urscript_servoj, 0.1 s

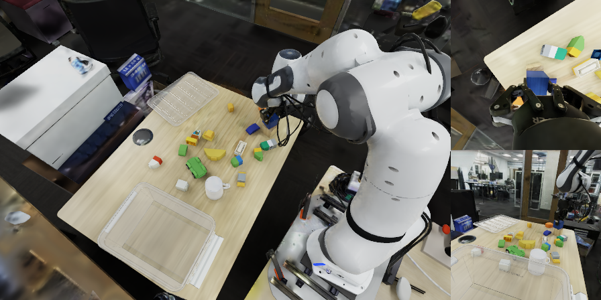R joints -23 21 -14 -126 12 147 -24, 441 -336 85, 0 0 -100, 35 94 0, 52. Camera 203 311 939, 31 -40 -86, -79 -61 0
servoj([-0.3995, 0.3703, -0.2426, -2.2062, 0.2031, 2.5611, -0.4206])
rq_move(105)

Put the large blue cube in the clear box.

servoj([-0.3503, 0.2232, -0.2618, -2.2732, 0.1405, 2.4797, -0.3559])
rq_move(219)
